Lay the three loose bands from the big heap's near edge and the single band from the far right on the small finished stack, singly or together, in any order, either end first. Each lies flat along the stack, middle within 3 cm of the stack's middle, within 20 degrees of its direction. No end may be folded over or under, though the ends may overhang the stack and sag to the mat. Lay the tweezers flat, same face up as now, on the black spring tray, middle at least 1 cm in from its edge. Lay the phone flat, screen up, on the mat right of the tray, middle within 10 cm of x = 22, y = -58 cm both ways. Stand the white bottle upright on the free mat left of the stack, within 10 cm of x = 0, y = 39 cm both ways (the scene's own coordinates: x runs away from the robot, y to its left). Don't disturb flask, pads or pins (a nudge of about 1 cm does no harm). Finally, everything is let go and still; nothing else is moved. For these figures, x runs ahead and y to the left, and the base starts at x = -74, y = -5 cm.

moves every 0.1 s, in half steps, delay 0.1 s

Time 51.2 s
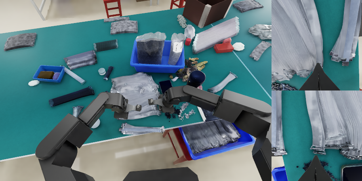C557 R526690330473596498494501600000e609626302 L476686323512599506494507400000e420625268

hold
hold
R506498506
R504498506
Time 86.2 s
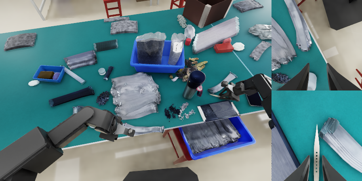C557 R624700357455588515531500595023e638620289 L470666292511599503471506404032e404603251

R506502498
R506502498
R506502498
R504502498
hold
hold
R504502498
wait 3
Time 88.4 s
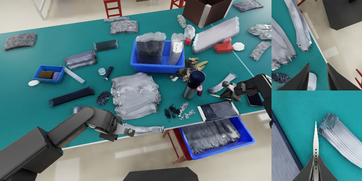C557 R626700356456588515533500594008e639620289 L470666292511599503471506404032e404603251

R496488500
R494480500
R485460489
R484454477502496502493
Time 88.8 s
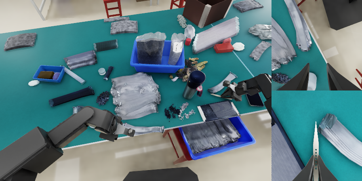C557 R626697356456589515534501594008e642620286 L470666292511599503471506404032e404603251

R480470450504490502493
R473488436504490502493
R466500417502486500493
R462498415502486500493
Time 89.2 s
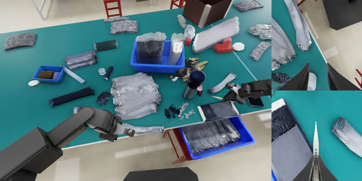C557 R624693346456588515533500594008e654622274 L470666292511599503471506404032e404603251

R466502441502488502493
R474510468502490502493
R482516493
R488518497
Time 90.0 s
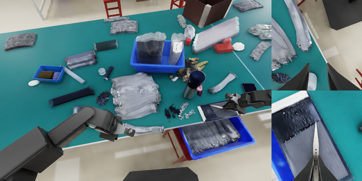C557 R622697335455588514528500596008e660624265 L470666292511599503471506405032e404603251

R488502503
R488504503
R488502503
R488504503
R488504503
R490504501
R492502501
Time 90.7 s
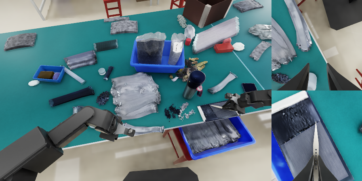C557 R621697336455588514528500596008e660624265 L470666292511599503471506405032e404603251

hold
hold
hold
R500502500500500500525
R498500500500500500525
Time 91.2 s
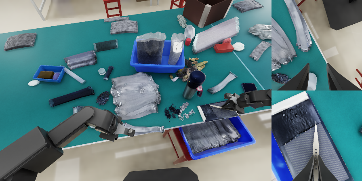C557 R621697336455588514528500596010e659625266 L470666292511599503471506405032e404603251

R500502500500500500519
hold
hold
hold
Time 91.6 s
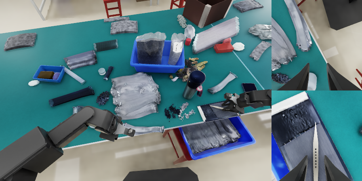C557 R621697336455588514528499596031e659625266 L470666292511599503471506405032e404603251

hold
R500490500
R500478500
R504452498
R513430493
R540416479
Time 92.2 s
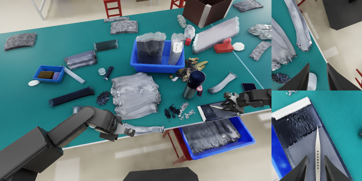C557 R618693336453588512528501596031e660623265 L470666292511599503471506404032e404603251

R569420461
R572436453
R559444460
R534460472
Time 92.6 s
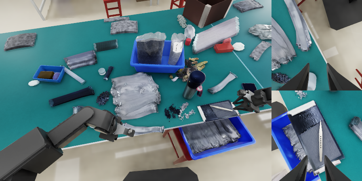C557 R626681331454588513528500596031e666616258 L470666292511599503471506404032e404603251

R523470482
R515484487
R513488491
R512492495
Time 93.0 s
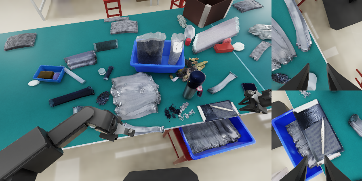C557 R630676327454588513527500596031e668612254 L470666292511599503471506404032e404603251

R512492495
R512492495
R512492495
R510492495
R504496498
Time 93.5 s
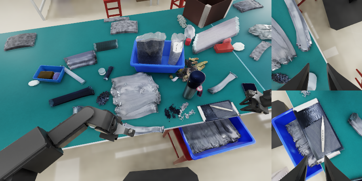C557 R631675327454588514528499596031e668612254 L470666292511599503471506404032e404603251

hold
hold
hold
hold
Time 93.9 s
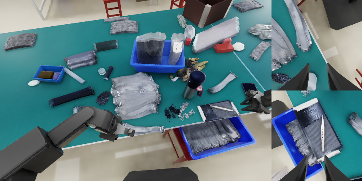C557 R632675326455588514528499596031e669611253 L470666292511599503471506404032e404603251

hold
hold
hold
hold
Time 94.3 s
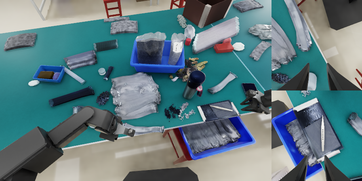C557 R632675326454588514528499596031e669611253 L470666292511599503471506404032e404603251

hold
hold
hold
hold
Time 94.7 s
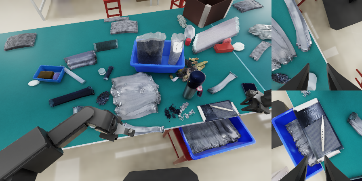C557 R632675326454588514528499596031e669611253 L470666292511599503471506404032e404603251

done
